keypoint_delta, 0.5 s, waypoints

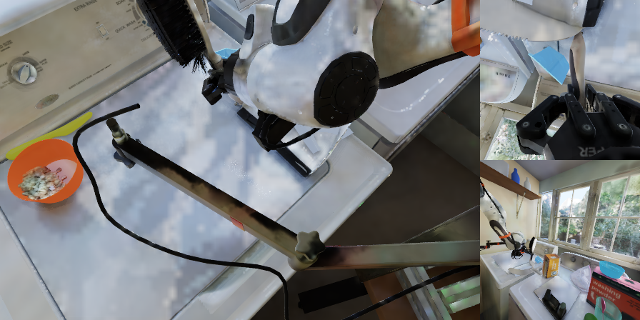R -36 435 413, -39 63 67, -72 24 -65, 23. Camera 533, 0 89 46, 100 0 0

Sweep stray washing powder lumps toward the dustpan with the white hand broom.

R483503489483506485516494516
